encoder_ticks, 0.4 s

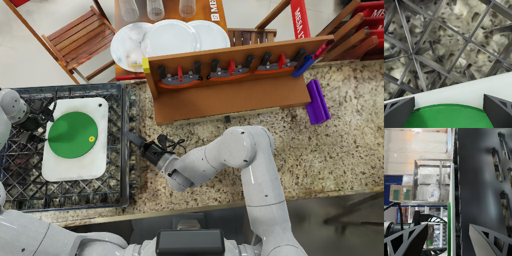R joints 7 -99 -56 -102 -133 -29 70, 375 229 112, 59 81 1, 1 0 -100, 39. L joints -54 -42 93 -71 140 25 62, 400 521 118, -1 0 -100, 99 -17 -1, 75. Camera 137 4 974, 30 -1 -95, 0 -100 1
2127,922,1415,882,532,1719,2847,39,1438,1567,3110,1245,3644,2336,2758,75

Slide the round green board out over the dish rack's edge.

2126,922,1415,882,532,1719,2847,40,1399,1565,3125,1190,3636,2278,2755,76
